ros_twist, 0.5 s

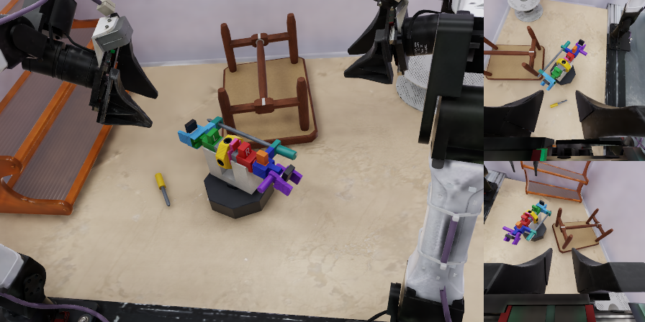R 383 -221 252, 20 96 -20, 96 -14 25, 42. L 289 114 247, 13 -85 -51, -99 -14 0, 71. Camera -250 -196 701, 65 21 -73, 14 -98 -16

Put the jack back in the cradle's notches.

right_twist: {linear: {x: 0.000, y: 0.000, z: 0.000}, angular: {x: 0.00, y: 0.00, z: 0.00}}
right_gripper: {position: 0.042}
left_twist: {linear: {x: -0.004, y: 0.012, z: 0.004}, angular: {x: -0.01, y: 0.01, z: 0.08}}
left_gripper: {position: 0.070}
